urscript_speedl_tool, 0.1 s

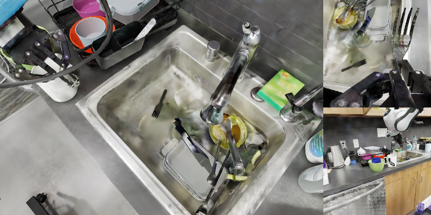R -200 376 260, 58 76 -29, -63 20 -75, 13. Camera 560, 0 89 45, 100 0 0

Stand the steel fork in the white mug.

speedl(in_tool([-0.002, 0.035, -0.133, 0.22, 0.32, -0.56]), a=5)
rq_move(255)
